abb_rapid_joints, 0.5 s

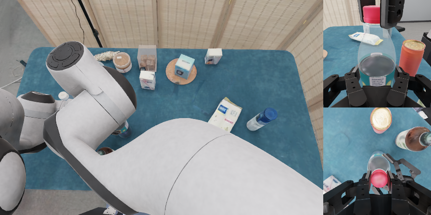R joints 9 14 37 -113 -11 124 144, 423 164 238, 0 0 -100, -68 73 0, 28. L joints -13 23 31 -136 -72 93 116, 425 168 138, 0 -93 -36, -100 1 -1, 58. Camera 235 -28 840, 36 5 -93, 10 -99 -1
T_ROB_R: MoveAbsJ [9.3,14.2,37.5,-113.4,-10.5,124.1,143.7], vmax, fine, tool0;
T_ROB_R: g_MoveTo 28.3;
T_ROB_L: MoveAbsJ [-12.8,22.6,31.2,-136.4,-71.8,92.7,115.9], vmax, fine, tool0;
T_ROB_L: g_MoveTo 57.7;

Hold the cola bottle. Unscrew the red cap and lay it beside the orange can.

T_ROB_R: MoveAbsJ [8.7,14.6,38.2,-112.7,-10.9,123.6,135.5], vmax, fine, tool0;
T_ROB_R: g_MoveTo 0.0;
T_ROB_L: MoveAbsJ [-13.1,22.3,31.1,-136.6,-71.7,94.4,114.9], vmax, fine, tool0;
T_ROB_L: g_MoveTo 18.0;
